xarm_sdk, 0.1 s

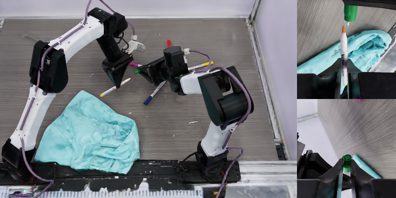R 353 -87 117, 70 50 -51, -42 -30 -86, 13. L 300 -1 107, -34 -38 -86, -68 -53 50, 9. Camera -422 -101 1070, 56 -1 -83, -1 -100 0
right.set_servo_cartesian([352.8, -87.3, 117.3, -120.7, 0.0, -54.5])
right.set_gripper_position(123)
left.set_servo_cartesian([300.5, -0.6, 106.8, 149.7, -4.7, -49.7])
left.set_gripper_position(85)

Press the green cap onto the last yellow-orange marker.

right.set_servo_cartesian([350.4, -87.7, 112.6, -121.2, 0.2, -54.3])
right.set_gripper_position(0)
left.set_servo_cartesian([298.8, -0.6, 114.2, 149.6, -5.4, -49.7])
left.set_gripper_position(0)
